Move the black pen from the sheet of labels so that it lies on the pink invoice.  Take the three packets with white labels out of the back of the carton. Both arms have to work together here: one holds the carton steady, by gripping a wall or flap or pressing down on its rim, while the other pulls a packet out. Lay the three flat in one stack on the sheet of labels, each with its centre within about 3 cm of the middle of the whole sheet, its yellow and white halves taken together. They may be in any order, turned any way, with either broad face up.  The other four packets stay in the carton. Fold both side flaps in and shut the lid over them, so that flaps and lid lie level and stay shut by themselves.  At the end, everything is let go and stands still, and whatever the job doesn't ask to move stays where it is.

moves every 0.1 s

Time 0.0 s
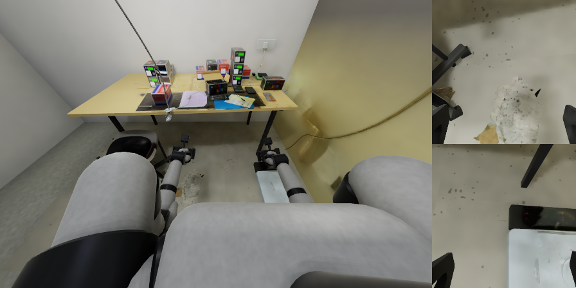C546 R584659381511567573598479504089e576603265 L449657384490566574599517498089e456603266

R491479493497496500490 L504478495499502498500 B500500497
R483458485495491500490 L508454492498505497500
R477445485496488501484 L511441492498506496486
R479451481494488501490 L509444490498506496486
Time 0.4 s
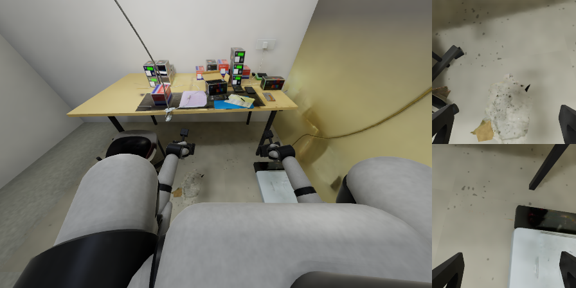C546 R579644378505570571597480513073e581603262 L452643381496569572599514492082e453603264

R478455478493488501495 L508446489498506496493
R478452480494488500500 L506446489498506497500
R477449483494488500490 L509445490497506497500
R477447484495488500490 L509441492498506496500
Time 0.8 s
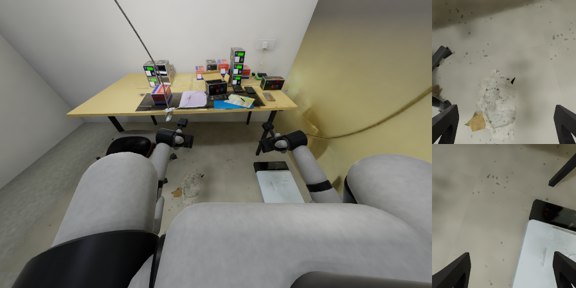C546 R569623369492578562593484532060e590596264 L457621374508574567598506482075e446599265

R477446484495488501495 L509439493499506496490
R477447483494488501500 L509441492499505497490
R478446483495489500489 L511441491498506496494
R483444485496490499489 L511440491498506496500
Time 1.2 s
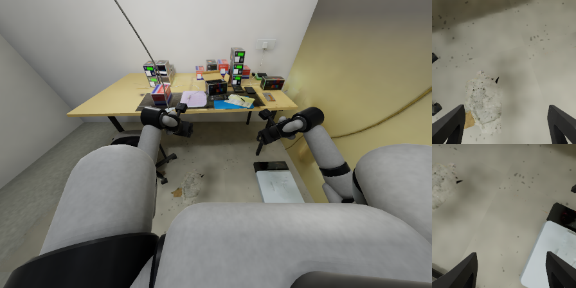C546 R557603361479582553587491549049e598585272 L463599370518575564596499473064e442592272

R484443483495490499495e527442521 L504439491499508497500e468456514
R494460491498494498500e514457511 L500455494499503499500e484465506
R492463491497494498500e511457508 L500455495501504499500e487465505
R493480490496495499500e503471503 L506472495498502498500e495474501
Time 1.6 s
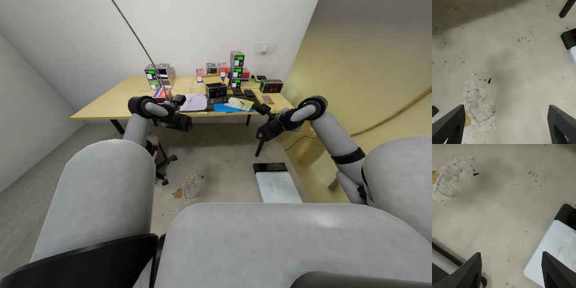C546 R552596356475585547582493557046e603576275 L463590367524575562594497467064e434586274

R488463490497494499490 L505463493499505498489e490466502
R492473491497496500490 L505470495499503498489e495473501
R497483496499498499495 L501482497498499500495
R495476492497496499500 L503471496499502499500
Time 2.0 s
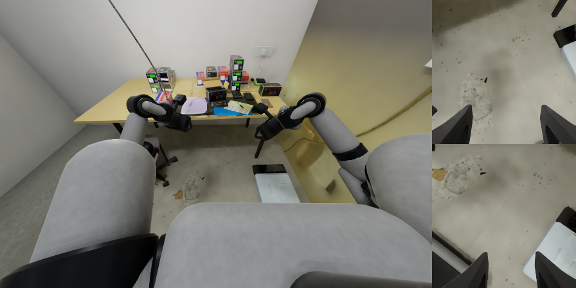C546 R549596352472586543579495561036e603573274 L466591364529576559592494462053e431586273

R492480490496496500500e509455498 L505473495498501498500
R489462491497494500500 L505462493499504498500
R496473493498496499500 L504469495498501499500
R489462490497494500500 L504460494499504498500
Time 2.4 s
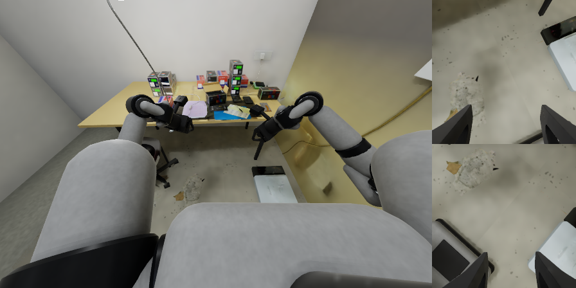C546 R545595354469588537574498567036e606567281 L468590367534576555591490459053e431584278

R490474490497495500500e507450500 L504468495498500499500
R494484496e512446495 L502467495499502499500
R507493501 L502475497498499500500
R506495501 L504470495498500499500
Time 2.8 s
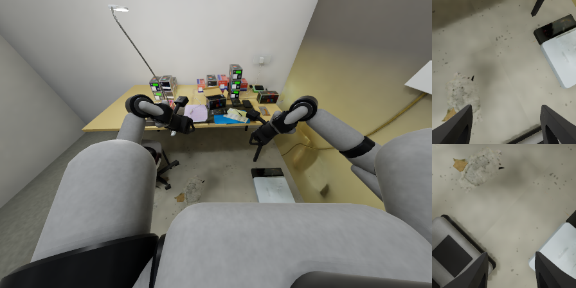C546 R542600355468588535571498570036e608564283 L469591367535576554590488458053e430585279

R501497497e506462493 L506466493497501499500
R502499497e506461494 L506470494
R504497500 L503474496498500500500
R501498502 L505474496498501499500
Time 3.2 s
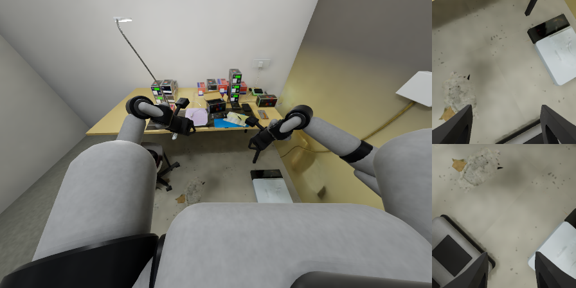C546 R544606351468588535571498570036e611562277 L471591360537577552589486457053e431583272

R497505496 L505477495
R499507496 L504481496499502499500
R501504499 L505484496e498485500
R500506500 L504487497499502499500
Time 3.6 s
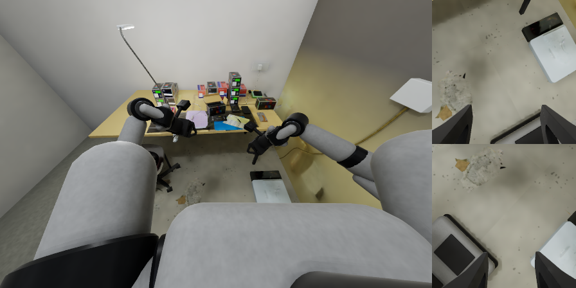C546 R545617351467588534571499570036e612566276 L474595360540577550588484455053e433587273

R500508499 L502488498
R500504499 L502488498
L502489498500501499500
R499502499 L502488498e499491501
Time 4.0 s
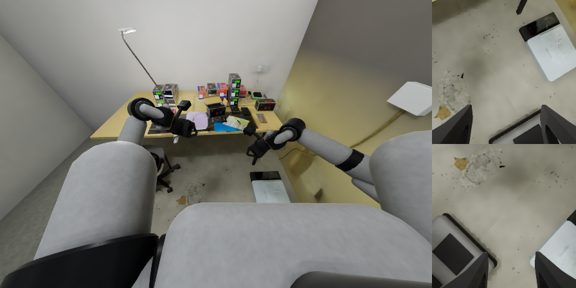C546 R541619346468588534571499571036e609565272 L471593355541577549587483454053e429585268

L501492499
R500503500 L500495500
R500503500 L499496501
L499497501
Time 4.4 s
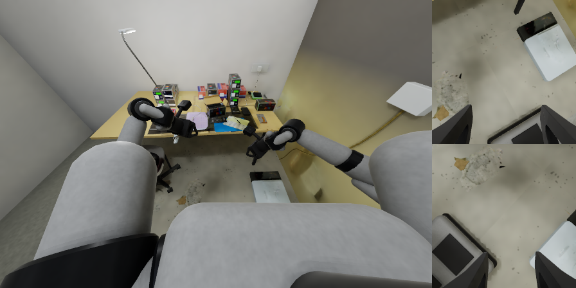C546 R541620347467588534571499571036e609566272 L471593354541577548587482454053e429585268

L499497500
L499497500
L499497500
L499497500
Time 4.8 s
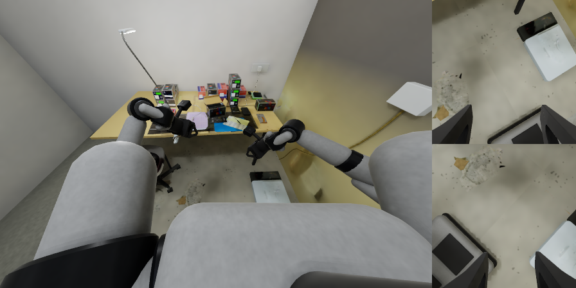C546 R541621346468588534571499571036e609566272 L471593354541577548587482454053e429585268

L500498500
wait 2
B505500500
B510500500
B515500500
B518500500
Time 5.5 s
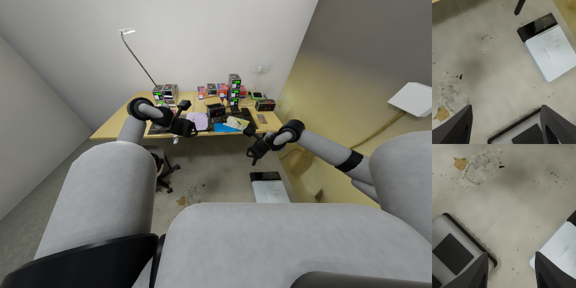C546 R543622349468588534572499570036e609567273 L473594358542577548586482453053e429586272

B519500500
B519499500
B519499500
B519499500
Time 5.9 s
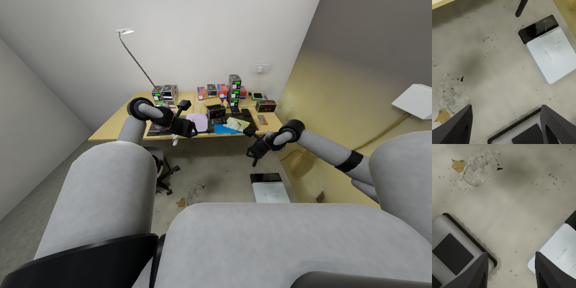C546 R538618353468588534571499570036e605563278 L468590361542577548587482453053e425582275

B519499500
B519499500
B519499500
B519499500
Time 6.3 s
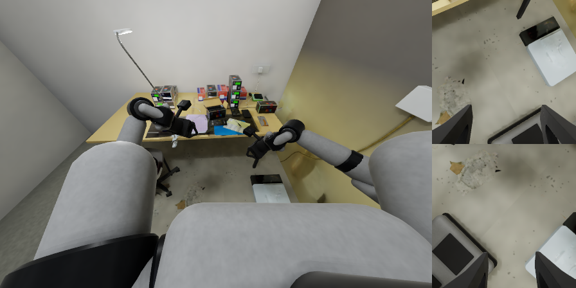C546 R542620350468588534572499569036e608565274 L472592359542577547586482452053e428584274

B519499500
B519498500
B520498500
B520498500
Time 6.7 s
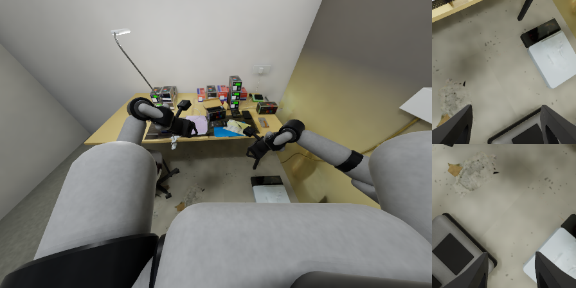C546 R545623350468588534571499570036e611568274 L474595358542577548587482453053e431587272

B520499500
B519499500
B519499500
B519499500
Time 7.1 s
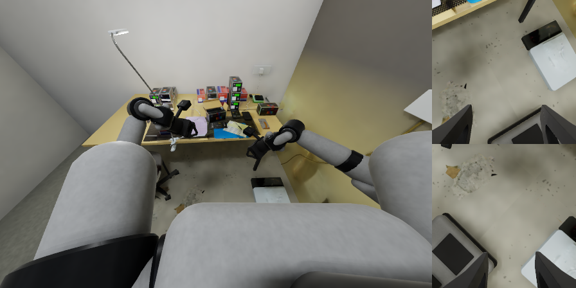C546 R546621349468588534572499569036e611566273 L476593358542577548586482452053e431585273

B519499500
B519498500
B519498500
B519498500
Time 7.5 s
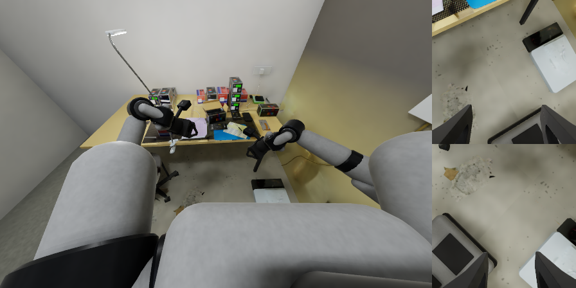C546 R542621351468588534571499570036e609566276 L472593360542577548587482453053e429585274

B519499500
B519499500
B519499500
B520499500
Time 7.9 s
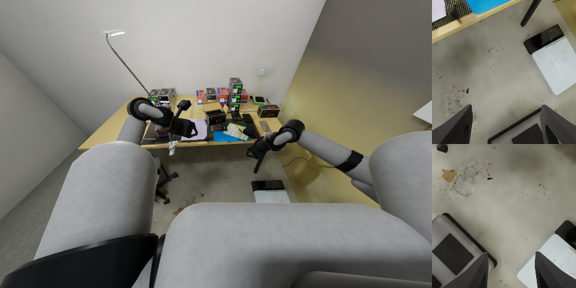C546 R544623349468588534571499571036e611568275 L474595357541577548587482454053e431587271

B520499500
B520498500
B519498500
B519498500
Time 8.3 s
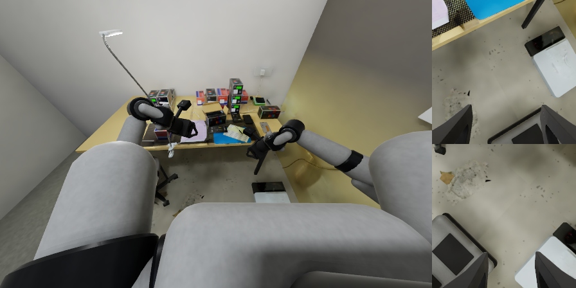C546 R542620350468588534571499570036e608565275 L472592359542577548587482453053e429584273

B519499500
B519499500
B519499500
B519499500
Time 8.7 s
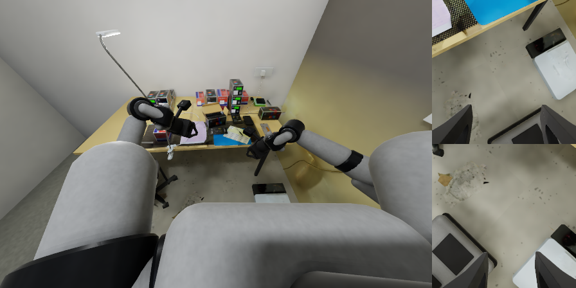C546 R542621350468588534571499571036e609566275 L472593358541577548587482454053e429585272

B519498500
B519498500
B519498500
B520499500
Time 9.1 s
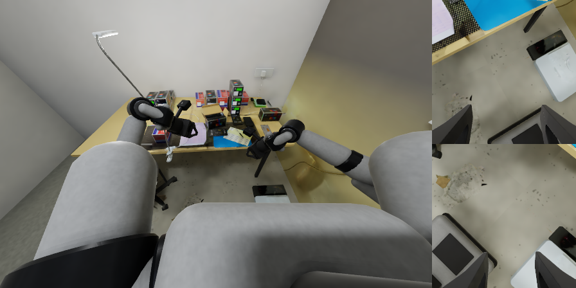C546 R543622350468588534572499570036e609567274 L473594359542577548586482453053e429586273

B520499500
B520499500
B519499500
B519499500
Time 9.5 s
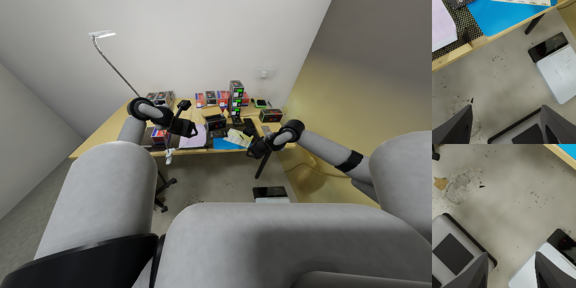C546 R544621351468588534571499570036e611566275 L474593359542577548587482453053e431585273

B519498500
B519498500
B519498500
B519499500
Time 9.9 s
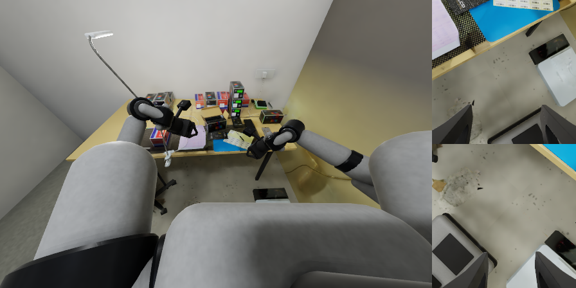C546 R540621355468588534571499570036e606566280 L470593363542577548587482453053e426585278

B519499500
B519499500
B519499500
B519499500
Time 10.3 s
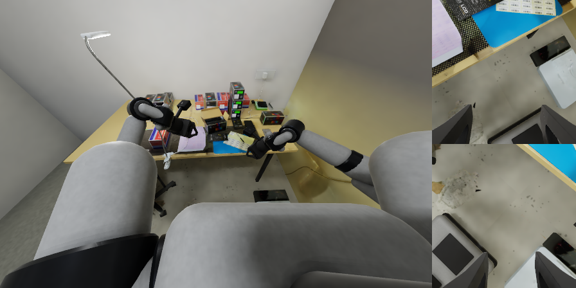C547 R544622348468588534571499570036e610567273 L474594356542577548587482453053e430586271

B519498500
B519498500
B520498500
B520499500
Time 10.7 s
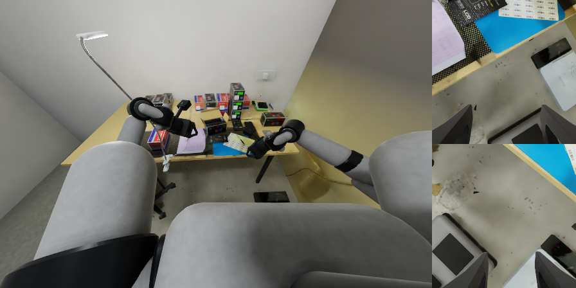C546 R544623350468588534572499569036e609568274 L474595359542577548586482452053e429587274

B520499500
B519499500
B519499500
B519499500
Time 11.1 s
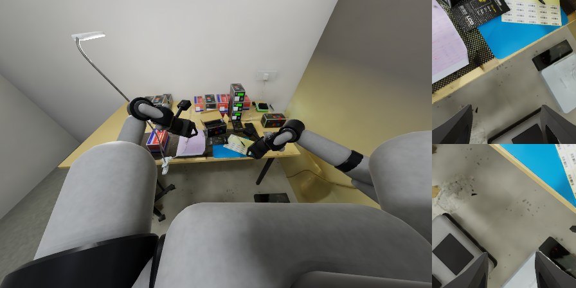C546 R543621351468588534572499569036e608566276 L473593361542577548586482452053e428585275

B519498500
B519498500
B519498500
B519499500
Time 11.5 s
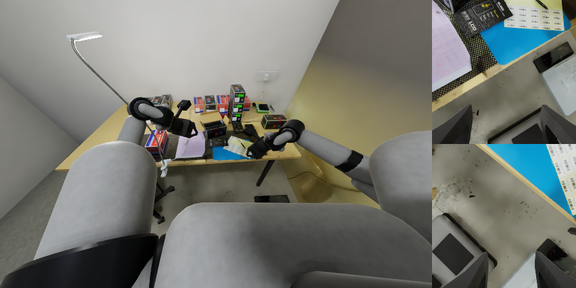C546 R544620349468588534572499569036e609565273 L474592358542577548586482452053e429584273

B519499500
B519499500
B520499500
B520499500
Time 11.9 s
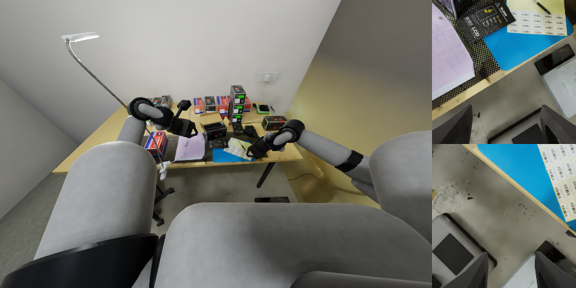C547 R546625349468588534571499570036e612570274 L476598358542577548587482453053e433589272

B520498500
B519498500
B519498500
B519499500
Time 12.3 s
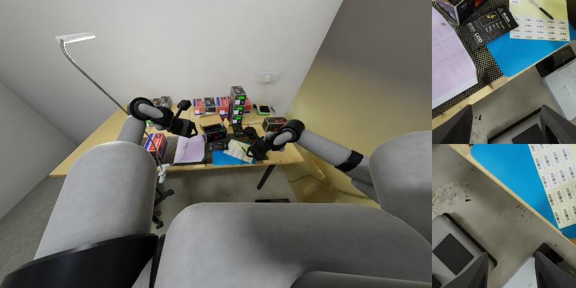C546 R543616351468588534572499570036e610561275 L473588359542577548586482453053e430580274

B519499500
B519499500
B519499500
B519499500
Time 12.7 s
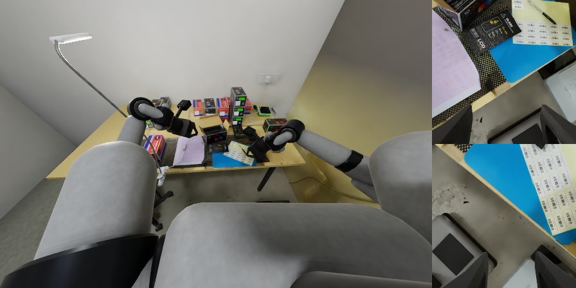C545 R542619353468588534572499570036e609564277 L472591361542577548586482453053e429583276

B519498500
B519498500
B519498500
B520499500
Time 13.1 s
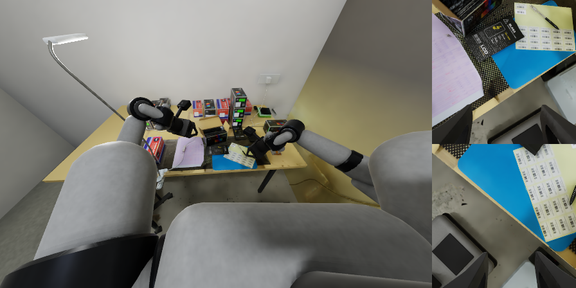C546 R544618353468588534572499569036e610563277 L474590362542577548586482452053e430582277

B520499500
B520499500
B519499500
B519499500
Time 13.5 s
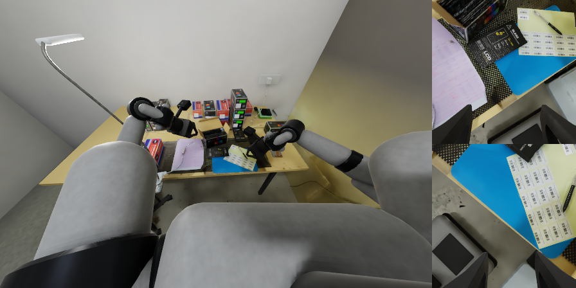C546 R544617350468588534571499570036e610562275 L474589359542577548587482453053e430581273

B519498500
B519498500
B519498500
B519499500
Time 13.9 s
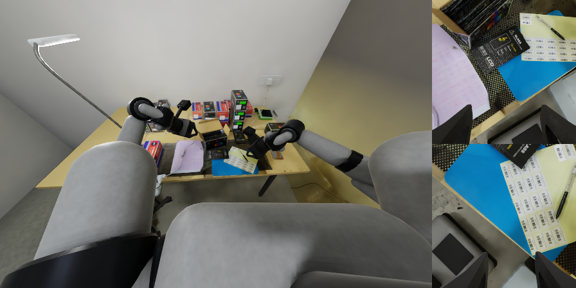C546 R544619350468588534571499570036e611564274 L474591358542577548587482453053e431583272

B519499500
B519499500
B519499500
B519498500
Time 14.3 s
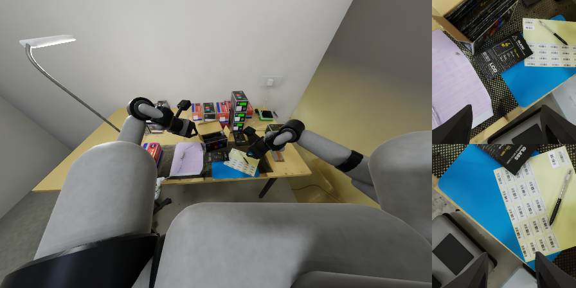C546 R543621349468588534571499570036e610566274 L473593358542577548587482453053e430585272

B519498500
B520498500
B520499500
B520499500
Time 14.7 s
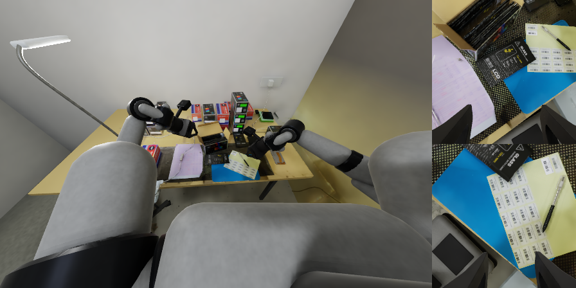C546 R548621349468588534571499570036e614566274 L478593358542577548587482453053e435585272

B519499500
B519499500
B519499500
B519498500
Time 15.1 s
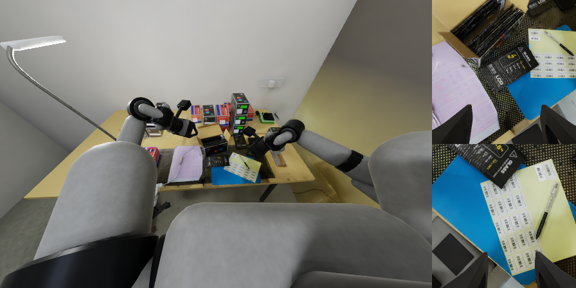C546 R541621348468588534571499570036e607566273 L471593356542577548587482453053e428585271

B519498500
B519498500
B519499500
B519499500
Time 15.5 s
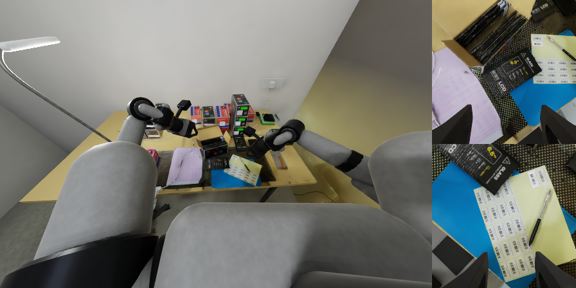C546 R543620352468588534571499570036e610565277 L473592360542577548587482453053e430584275

B519499500
B519499500
B520499500
B520498500
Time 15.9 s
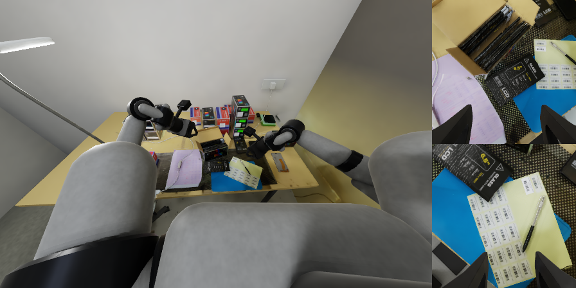C546 R544623349468588534572499570036e610568273 L474595358542577548586482453053e431587272

B520498500
B519498500
B519499500
B519499500
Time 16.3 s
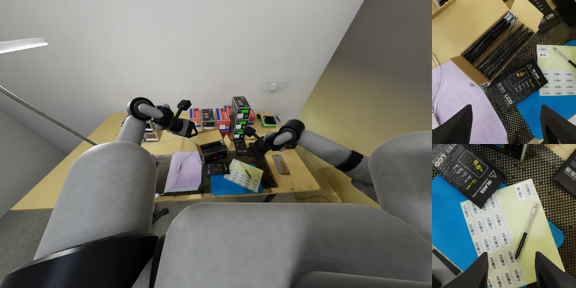C546 R538620351468588534571499570036e605565276 L468592360542577548587482453053e425584274

B519499500
B519499500
B519499500
B519498500
